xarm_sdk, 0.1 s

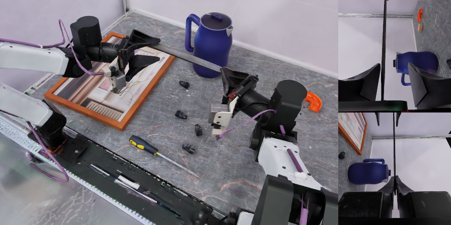R 287 -104 261, 25 97 1, 2 -2 100, 4. L 296 105 242, 34 -94 -3, -6 1 -100, 57. Camera -205 -227 716, 54 31 -78, 50 -87 0
right.set_servo_cartesian([287.2, -104.0, 261.0, 89.4, -1.3, 165.8])
right.set_gripper_position(38)
left.set_servo_cartesian([296.5, 105.3, 242.0, -91.5, -3.0, -159.7])
left.set_gripper_position(582)

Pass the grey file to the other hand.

right.set_servo_cartesian([287.2, -104.0, 260.9, 89.4, -1.3, 165.8])
right.set_gripper_position(0)
left.set_servo_cartesian([300.4, 104.3, 259.4, -89.7, -0.9, -159.8])
left.set_gripper_position(588)
